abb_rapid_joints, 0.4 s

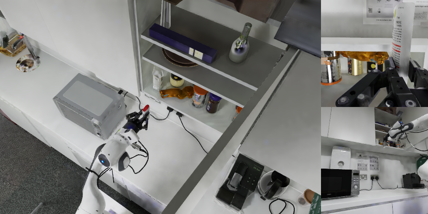R joints 8 -37 -1 -117 -14 160 13, 510 64 680, 99 4 -15, -4 100 -1, 24. Camera -42 -391 1862, 45 29 -85, 56 -83 1
MoveAbsJ [7.5,-37.2,-0.7,-116.6,-13.5,160.4,13.1], vmax, fine, tool0;
g_MoveTo 23.6;

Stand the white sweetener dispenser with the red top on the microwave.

MoveAbsJ [19.5,-39.6,-4.1,-124.5,-9.5,167.1,7.3], vmax, fine, tool0;
g_MoveTo 8.8;
